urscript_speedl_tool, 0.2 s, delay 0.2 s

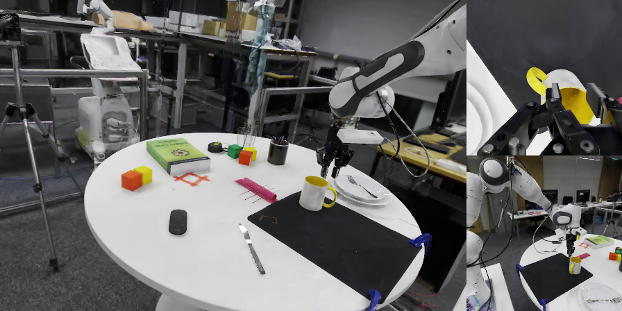R 372 401 918, 0 100 -4, -96 -1 -28, 35. Camera 547, 5 38 92, 99 -13 0

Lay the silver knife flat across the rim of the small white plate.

speedl(in_tool([0.143, 0.263, 0.001, 0.00, -0.04, 0.03]), a=5)
rq_move(154)
